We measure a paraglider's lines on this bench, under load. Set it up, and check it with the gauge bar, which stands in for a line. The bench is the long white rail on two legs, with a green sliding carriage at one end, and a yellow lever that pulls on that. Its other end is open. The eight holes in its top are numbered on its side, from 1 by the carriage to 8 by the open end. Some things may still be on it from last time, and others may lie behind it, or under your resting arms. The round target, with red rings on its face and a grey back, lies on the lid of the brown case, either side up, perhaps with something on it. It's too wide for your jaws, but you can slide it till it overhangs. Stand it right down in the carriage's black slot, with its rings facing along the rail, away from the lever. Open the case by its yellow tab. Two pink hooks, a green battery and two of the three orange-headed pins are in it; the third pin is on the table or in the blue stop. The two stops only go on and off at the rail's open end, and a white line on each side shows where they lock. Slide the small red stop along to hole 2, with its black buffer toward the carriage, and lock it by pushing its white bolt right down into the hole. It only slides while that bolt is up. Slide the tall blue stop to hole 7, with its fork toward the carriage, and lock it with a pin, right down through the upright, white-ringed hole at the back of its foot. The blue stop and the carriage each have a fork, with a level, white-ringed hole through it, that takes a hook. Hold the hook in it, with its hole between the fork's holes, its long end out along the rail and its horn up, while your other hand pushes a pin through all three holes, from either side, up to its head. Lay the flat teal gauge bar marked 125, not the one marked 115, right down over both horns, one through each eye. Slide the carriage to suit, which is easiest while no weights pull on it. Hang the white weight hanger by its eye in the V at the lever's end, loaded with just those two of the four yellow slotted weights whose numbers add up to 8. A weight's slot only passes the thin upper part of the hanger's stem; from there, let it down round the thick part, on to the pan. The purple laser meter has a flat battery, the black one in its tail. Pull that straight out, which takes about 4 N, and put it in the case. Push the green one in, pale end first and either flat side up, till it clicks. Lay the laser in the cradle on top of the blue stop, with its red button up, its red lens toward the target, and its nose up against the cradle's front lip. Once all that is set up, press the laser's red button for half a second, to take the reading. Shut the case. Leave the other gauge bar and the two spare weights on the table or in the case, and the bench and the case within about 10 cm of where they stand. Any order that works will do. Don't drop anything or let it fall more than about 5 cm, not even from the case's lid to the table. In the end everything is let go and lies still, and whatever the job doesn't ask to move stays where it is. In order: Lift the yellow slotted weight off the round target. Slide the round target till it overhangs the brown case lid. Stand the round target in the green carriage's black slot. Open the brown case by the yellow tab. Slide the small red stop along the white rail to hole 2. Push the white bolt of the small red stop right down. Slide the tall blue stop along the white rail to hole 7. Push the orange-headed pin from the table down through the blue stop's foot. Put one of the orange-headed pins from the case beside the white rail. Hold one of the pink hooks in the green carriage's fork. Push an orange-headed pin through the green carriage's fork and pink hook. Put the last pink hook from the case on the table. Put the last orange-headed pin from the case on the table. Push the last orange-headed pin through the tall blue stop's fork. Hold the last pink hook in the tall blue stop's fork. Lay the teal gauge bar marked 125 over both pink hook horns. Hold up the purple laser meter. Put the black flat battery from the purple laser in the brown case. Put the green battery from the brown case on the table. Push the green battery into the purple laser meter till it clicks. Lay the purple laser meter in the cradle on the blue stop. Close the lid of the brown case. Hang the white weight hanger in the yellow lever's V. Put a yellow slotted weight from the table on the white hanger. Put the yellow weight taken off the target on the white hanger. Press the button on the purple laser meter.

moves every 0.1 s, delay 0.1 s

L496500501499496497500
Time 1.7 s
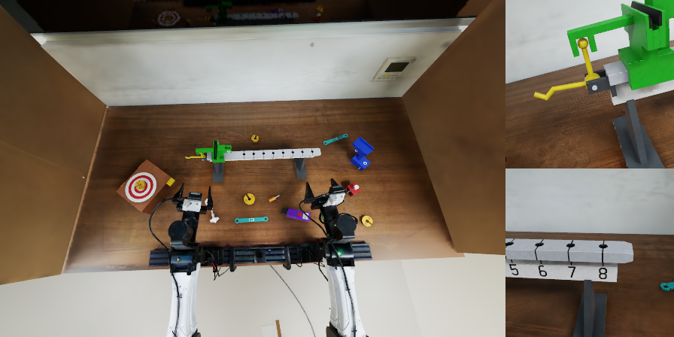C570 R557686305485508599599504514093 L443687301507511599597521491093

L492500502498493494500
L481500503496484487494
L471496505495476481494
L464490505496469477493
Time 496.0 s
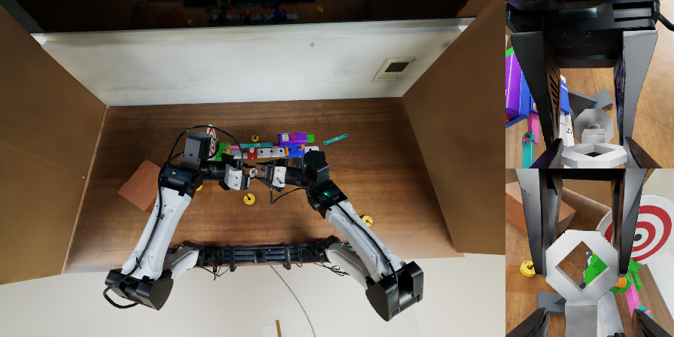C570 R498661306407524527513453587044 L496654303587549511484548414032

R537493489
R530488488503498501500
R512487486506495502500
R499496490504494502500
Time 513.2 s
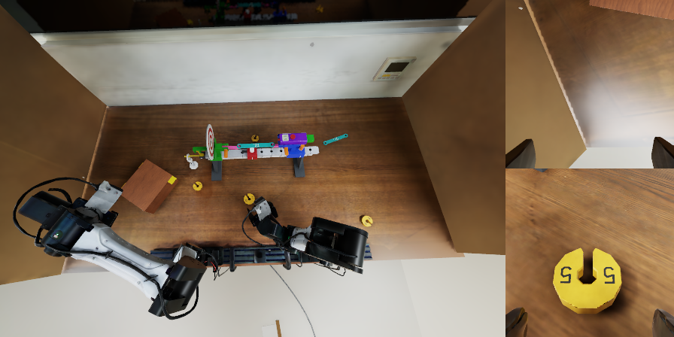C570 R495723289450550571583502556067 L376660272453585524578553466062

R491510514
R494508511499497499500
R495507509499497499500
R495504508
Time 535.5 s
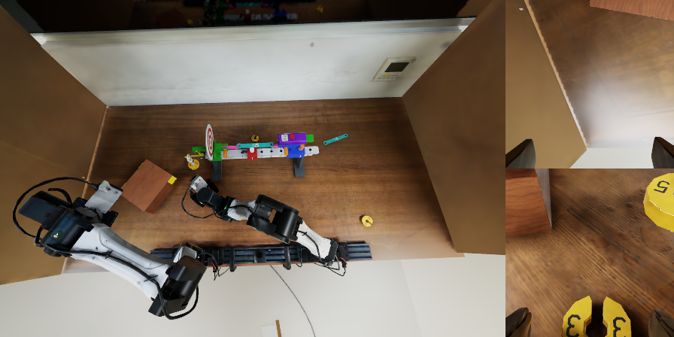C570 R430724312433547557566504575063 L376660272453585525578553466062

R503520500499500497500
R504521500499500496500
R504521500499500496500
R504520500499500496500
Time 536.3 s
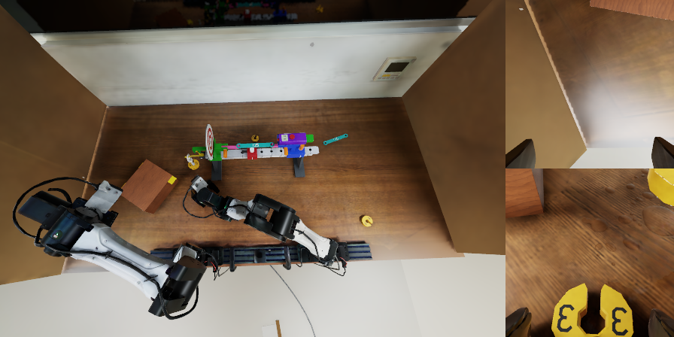C570 R431729312434550556566503575063 L376660272453585525578553466062

hold
R501502499
R501502499
R501502499
R501502499
R501502499
R501502499
R501502499
R501502499
R501502499
R501502499
R501502499
R501502499
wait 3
R501501500500500499465
R501501500500500499465
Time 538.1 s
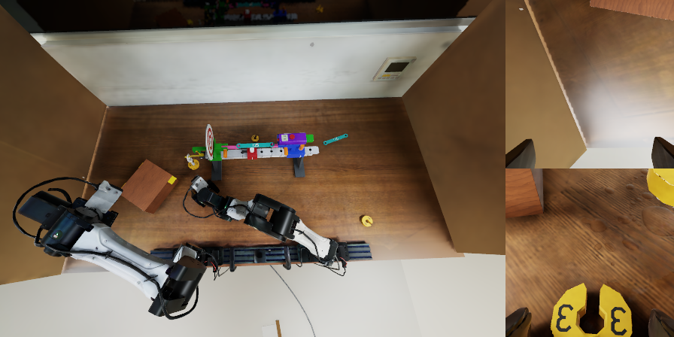C570 R430729312433549556566503575045 L376660272453585525578553466062

R501501500500500499483
R501501500500500499488
R501501500500500499488
R501501500500500499488
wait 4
R501495500
R501489500
R502471507504502501490
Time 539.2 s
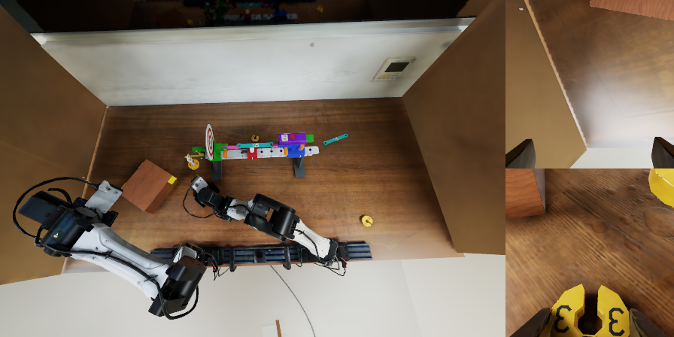C570 R431729312434550556566503575041 L376660272453585525578553466062

R502454513508505503490
R504437527513512507490
R506419540518519511490
R499425540512527512490
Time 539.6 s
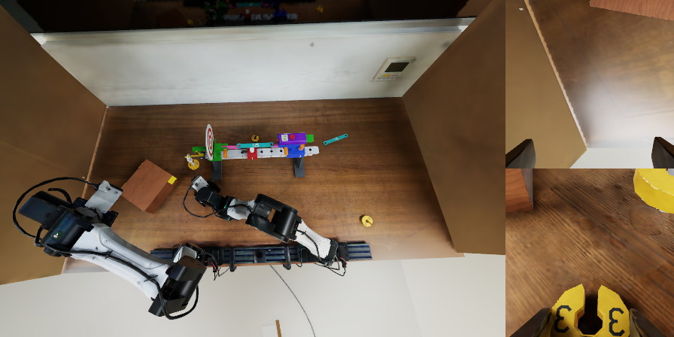C570 R434726315440550562570495571041 L376660272453585525578553466062

R491435535504533512490
R485447525498536514490
R484463514495537516490
R486478510497528515490
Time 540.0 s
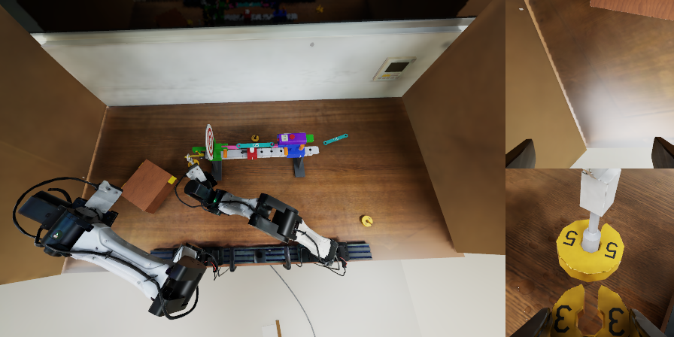C570 R433716324461552576586492550041 L376660272453585525578553466062

R489483514500520515490
R491478515503513513490
R492474513504508512490
R493473510505506511490
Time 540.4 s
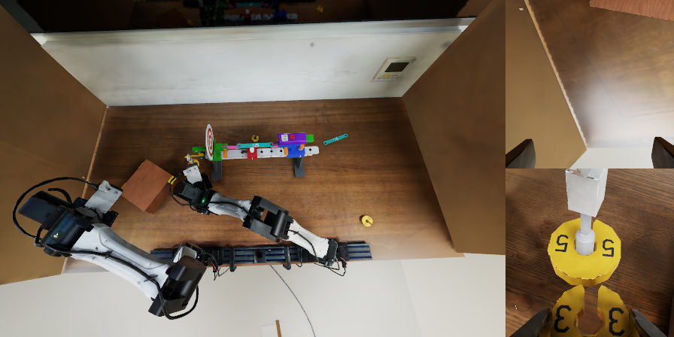C570 R431718325472553580594497535041 L376660272453585525578553466062

R493475508504505509490
R493476507504504509490
R493477507504504508490
R494480506503503507490
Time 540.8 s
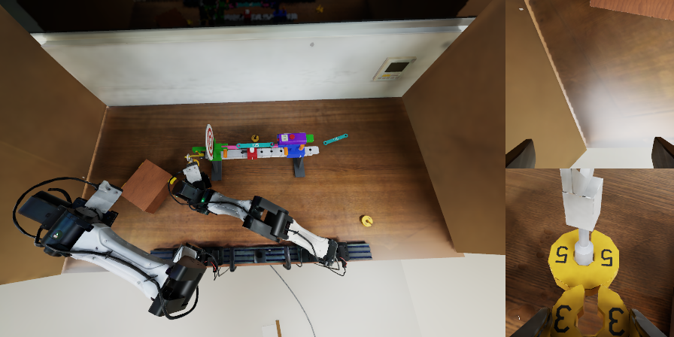C570 R431716326472552581594500533041 L376660272453585525578553466062

R496485504502502505490
R498492502501501503490
R499495501
R499496500
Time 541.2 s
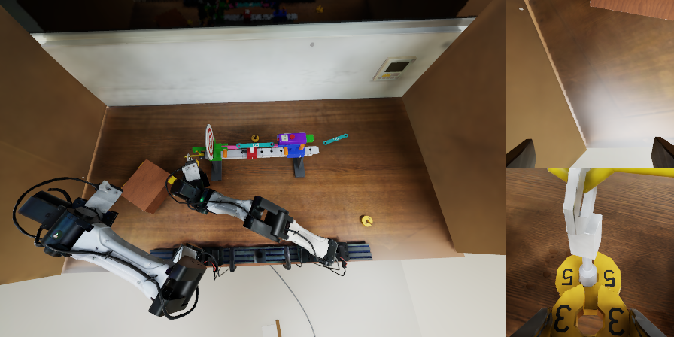C570 R430713327472548583595503531041 L376660272453585525578553466062

R499496500
R499496500
R499496500
R499497500
R499497500
R500497500
R500498500
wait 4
R499498501
R498498503
R496497505
R496498507501500500490
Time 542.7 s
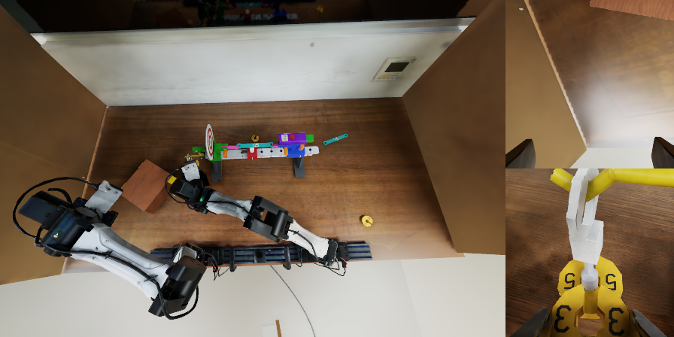C570 R429711327471547583595505531041 L376660272453585525578553466062

R497502508
R498509509
R498512509499499497490
R499517508499499496490
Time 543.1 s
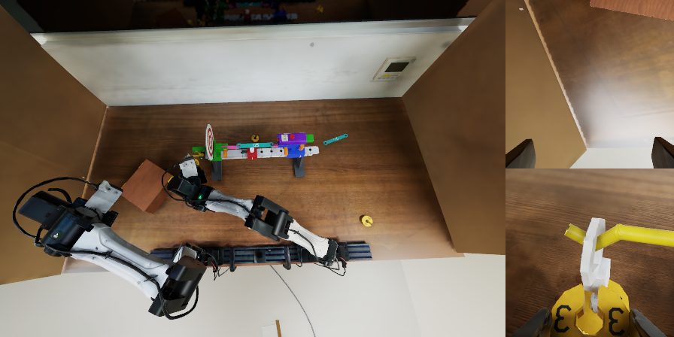C570 R427706329469545584595508530041 L376660272453585525578553466062

R500522509498499495490
R500524510498499494490
R501523510498499494490
R501523512499500495490
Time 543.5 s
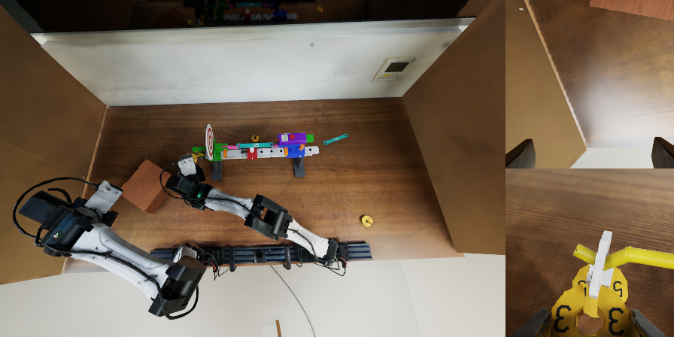C570 R426705331468545584595508531041 L376660272453585525578553466062

R502522514499500495490
R502521514499501495490
R503518513499501496490
R503516512499501496490
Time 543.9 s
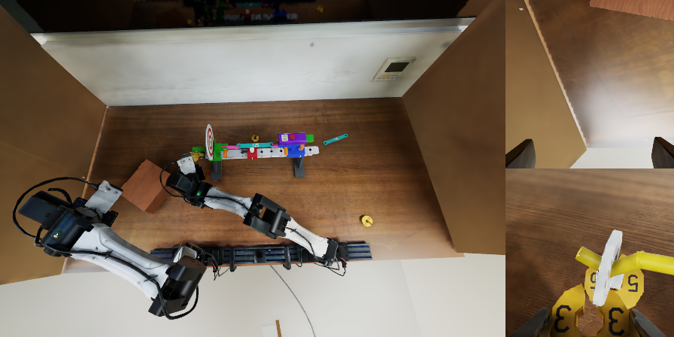C570 R425707333468546583594507532041 L376660272453585525578553466062

R504516511499501496490
R505516510499501496490
R505517509500501496490
R506516509500502496490
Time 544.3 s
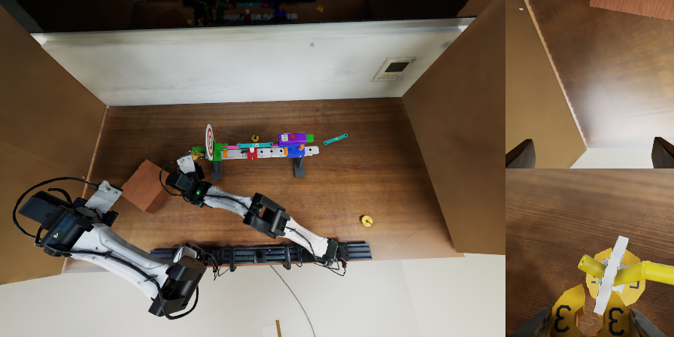C570 R424707333468546583594507533041 L376660272453585525578553466062

R506516509500502496490
R506516509500502496490
R506515508500502497490
R505510506
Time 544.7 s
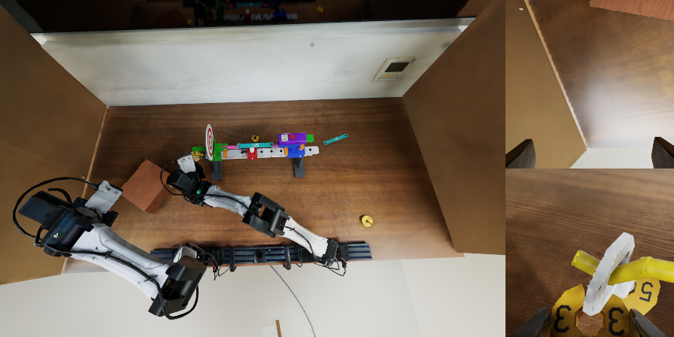C570 R425709334469547583594506532041 L376660272453585525578553466062

R502504502
hold
R499499498
R499499498
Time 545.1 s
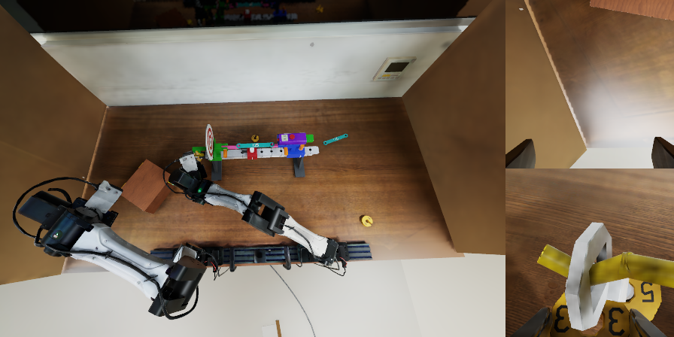C570 R426711336471547583595504531041 L376660272453585525578553466062

R499499498
R499499498
R499500498
R499500498
R499500498
R499500498
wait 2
R501500499
R501500498
R501501495
R501501492
R502501490
R503502488
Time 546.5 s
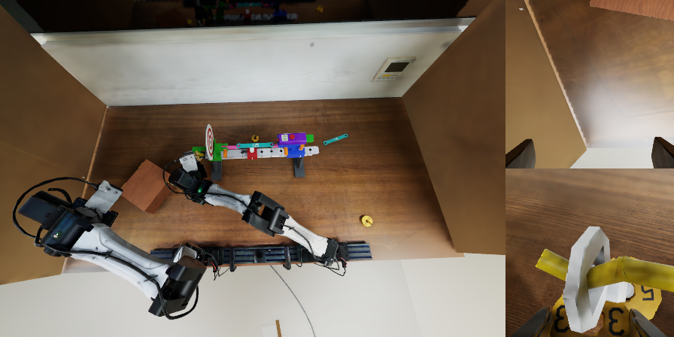C570 R426711336471546584595504530041 L376660272453585525578553466062

R504501487
R504497488
R504493489
R503489488
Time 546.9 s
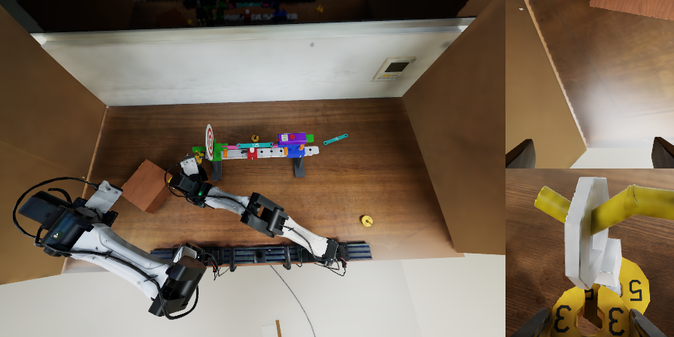C570 R427715334473547584595502530041 L376660272453585525578553466062

R502486487
R501482486499498503490
R500480485499498504490
R500480486499498504490
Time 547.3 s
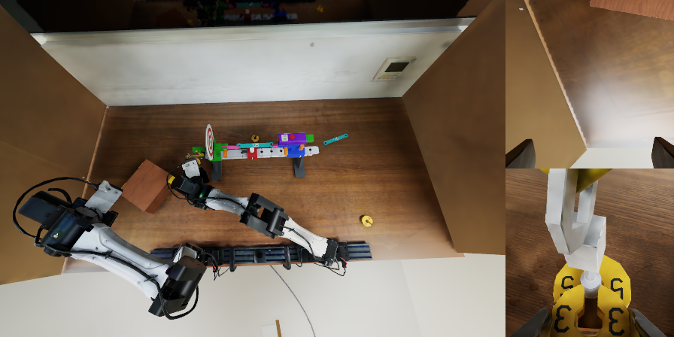C570 R429717332474548584595500530041 L376660272453585525578553466062

R499480487499498504490
R498480487500498504490
R498480489500498504490
R498480490500498504490
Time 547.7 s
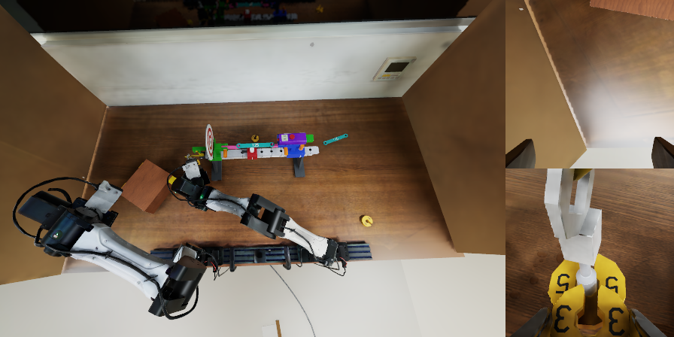C570 R430717331474548584595500530041 L376660272453585525578553466062

R497480491499498504490
R497480491499498504490
R497479491499498504490
R497482492499498504490
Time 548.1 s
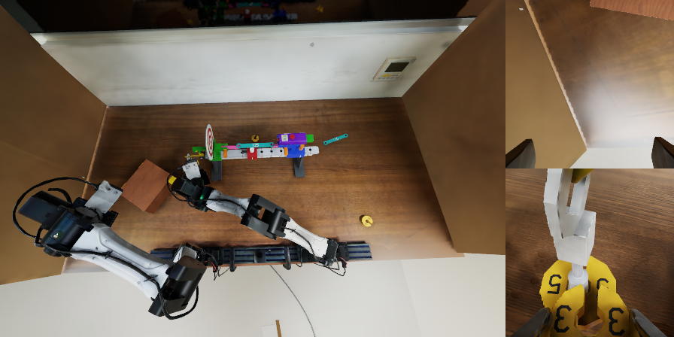C570 R430714330473547584596501530041 L376660272453585525578553466062

R497489494499498503490
R498500496
R500507498
R500507498
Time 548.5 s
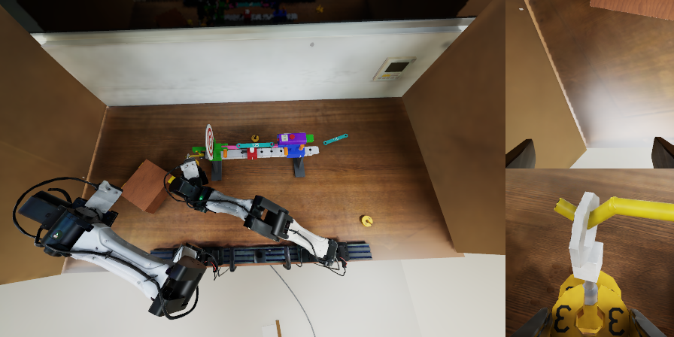C570 R429710329471546584595504531041 L376660272453585525578553466062

R500505499
R500503500
R500503500
R500503500
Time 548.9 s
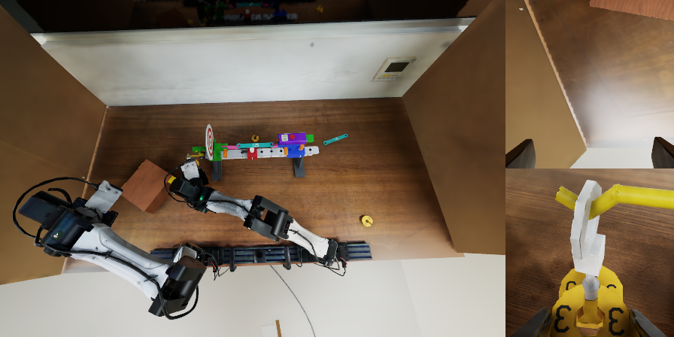C570 R429711328470547583595505531041 L376660272453585525578553466062

R500503500
R500503500
R500503500
R500503500
R500502500
R500503500
R500503500
R500502500
R500503500
R500502500
R500502500
R500503502
R499504503501501500490
R499505506502502500490
R499506508502502500490
R499506508
R499503507
R499498507502502501490
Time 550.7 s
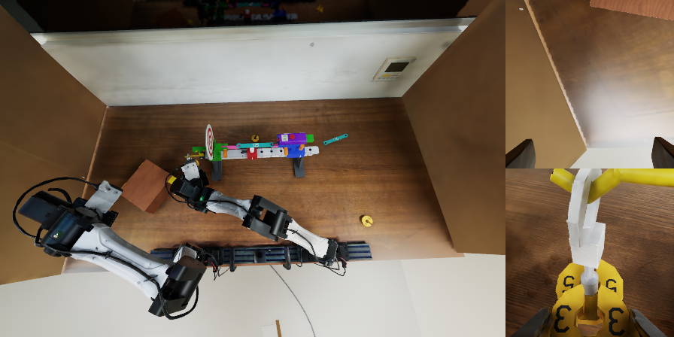C570 R429713328471548583595504531041 L376660272453585525578553466062

R498496507502502502490
R498496507502502502490
R498497507
R500498506
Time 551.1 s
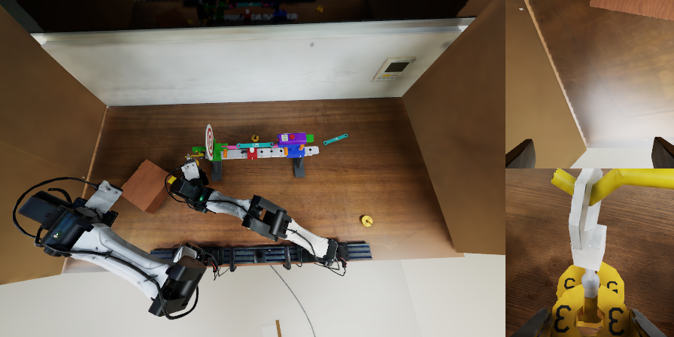C570 R428712329471546584595505530041 L376660272453585525578553466062

R501500505
R501501504
R501500503
hold
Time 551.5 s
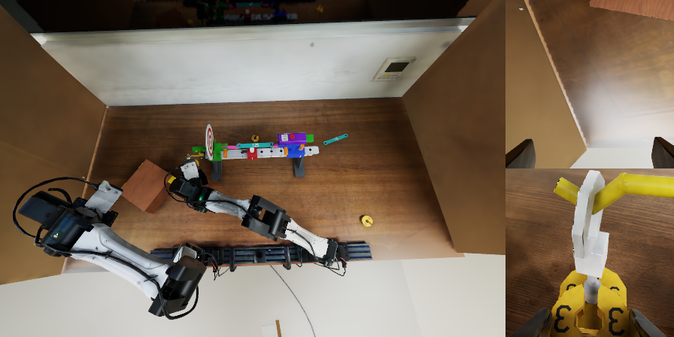C570 R428712329472546584595505530041 L376660272453585525578553466062

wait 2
R500499502
R499499504
R499499506501499500490
R499500507
R500503507
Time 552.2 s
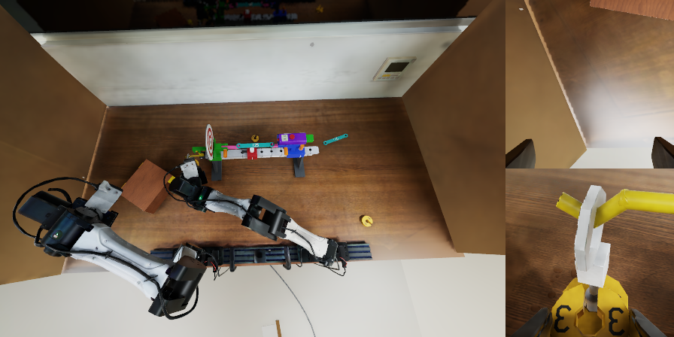C570 R427711330471544585595505530041 L376660272453585525578553466062

R499504506
R499503503
R499503501
R499503499
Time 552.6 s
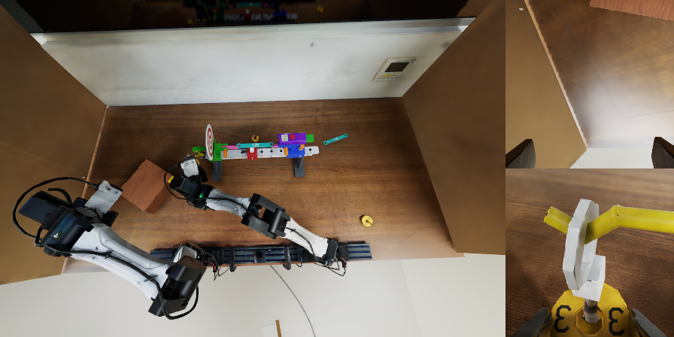C570 R428711332472544585595504529041 L376660272453585525578553466062

R499502499
R499502499
R499503499
R499502500
R499502500
hold
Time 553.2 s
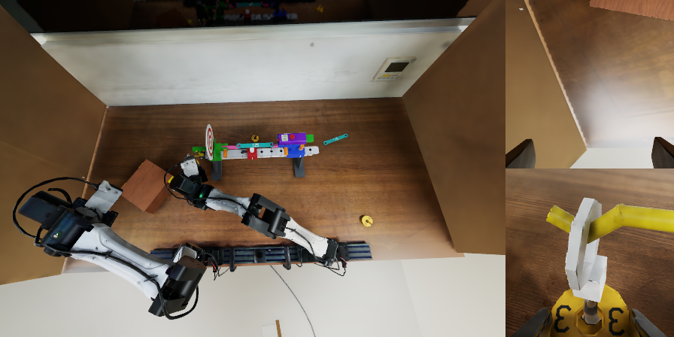C570 R427712332471544585595505530041 L376660272453585525578553466062

hold
hold
hold
R500501502
R499500504
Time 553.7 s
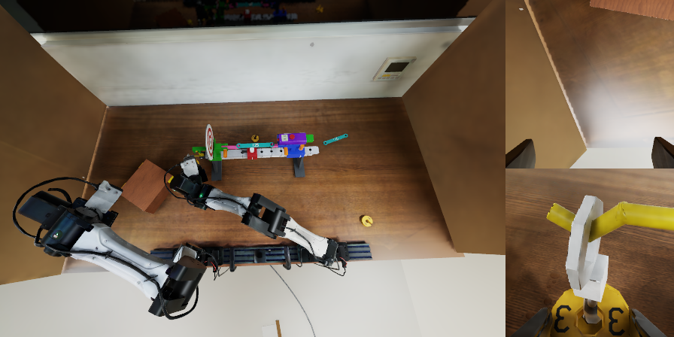C570 R427712332471545585595505531041 L376660272453585525578553466062

R499500506
R499500506
R499500506
R498500506
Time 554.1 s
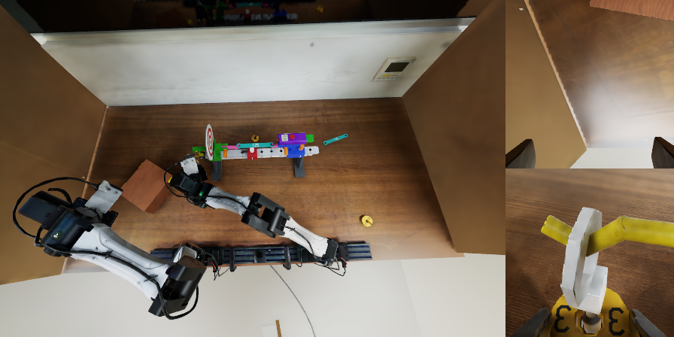C570 R427712334471545585595505530041 L376660272453585525578553466062

R499500504
R499500502
hold
hold
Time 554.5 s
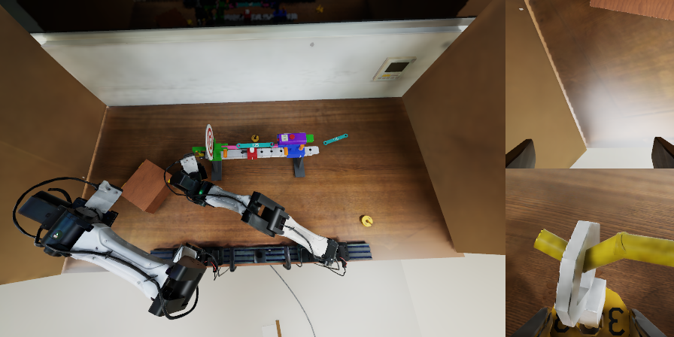C570 R427712336471545585595505530041 L376660272453585525578553466062

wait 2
R500503500
R500506500
R500508500501499500490
R500509500
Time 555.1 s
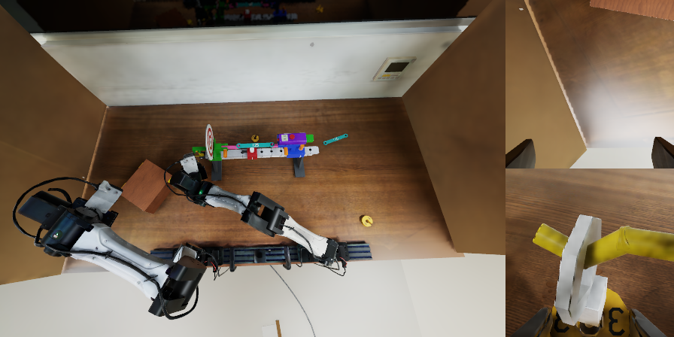C570 R426713336471545585595504531041 L376660272453585525578553466062

R501512500
R503517500
R504517499
R504514499
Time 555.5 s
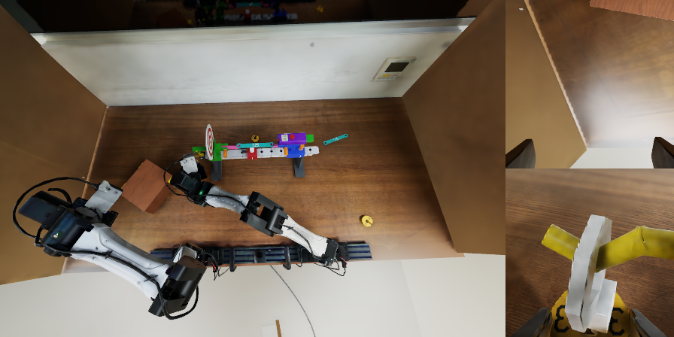C570 R425714336470543585595505531041 L376660272453585525578553466062

R504509499
R504507499
R504507498
R504508498
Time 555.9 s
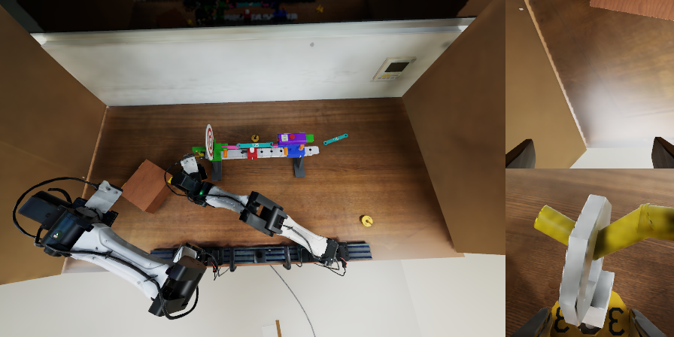C570 R426715336469543585595505531041 L376660272453585525578553466062

R504507498
R503504499
hold
hold
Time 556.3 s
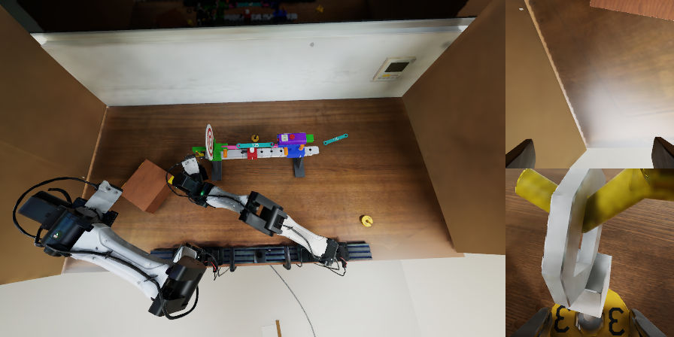C570 R426717336470544585595504531041 L376660272453585525578553466062

hold
R501500500500500499532
R501500500500500499532
R500499500500500500520
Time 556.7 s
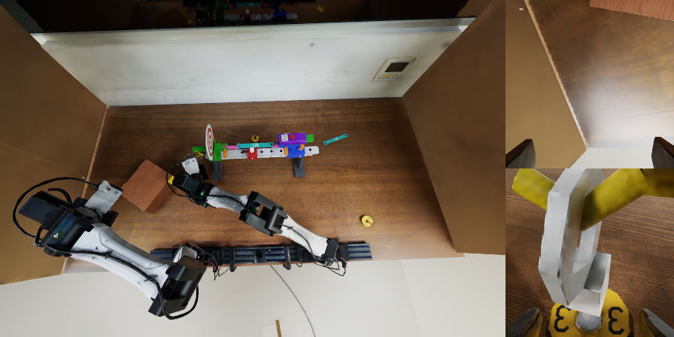C570 R426717336470544585595504532071 L376660272453585525578553466062

hold
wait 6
R502496492
R503493485
R510483475502496499500
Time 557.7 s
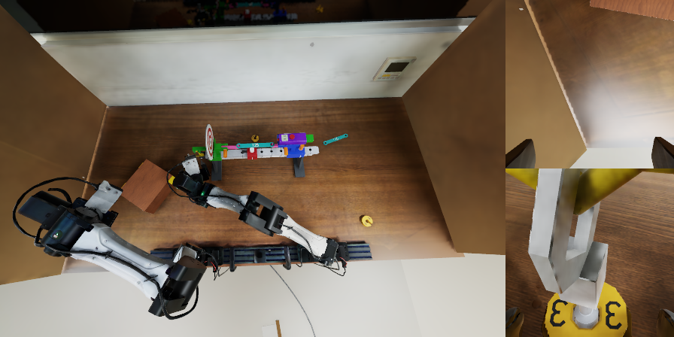C570 R428721335472546584595501532071 L376660272453585525578553466062

R514464469505493500500
R517451471510484499500
R518450477513477496500
R520463484514473490478
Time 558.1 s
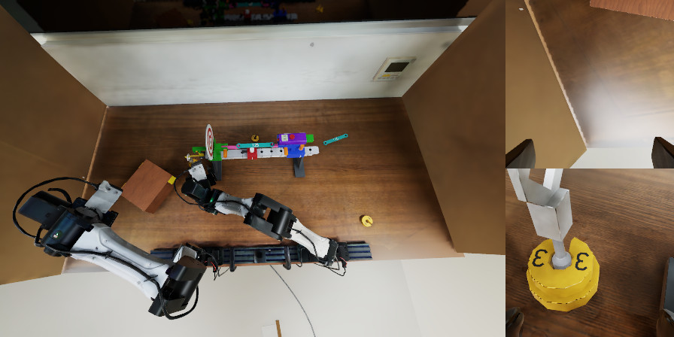C570 R436712327462540584591499542071 L376660272453585525578553466062

R518477488513472487478
R518483492512473486469
R516482492512473487479
R514476489513471489470
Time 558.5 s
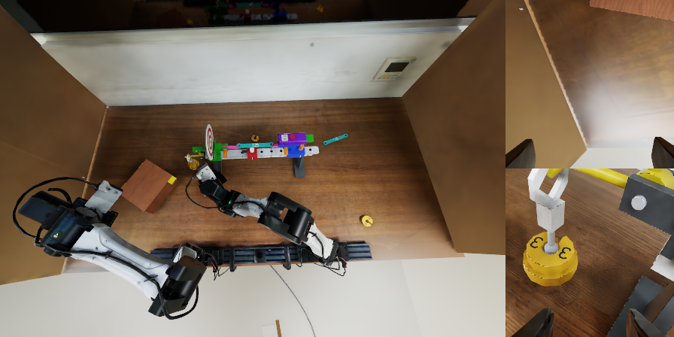C570 R444709325450538578579484559035 L376660272453585525578553466062

R513473488514470491479
R516472487515467489481
R520472485517463488491
R524470483518460487500
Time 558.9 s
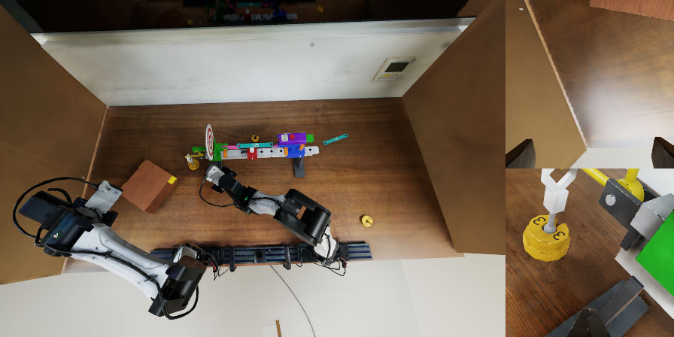C570 R455705324434538564555466577000 L376660272453585525578553466062

R525468481519458487500
R530465478517458486500
R535463477516457485500
R539458478513463487500
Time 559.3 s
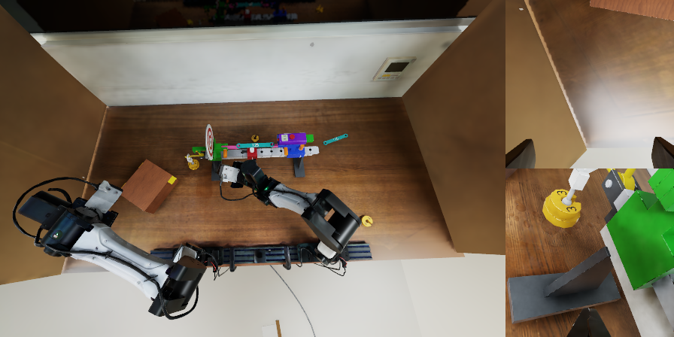C570 R468700322424547546523453586000 L376660272453585525578553466062

R539453481511469489500
R538445488506482492500
R538438496503494493500
R535441502498508494500
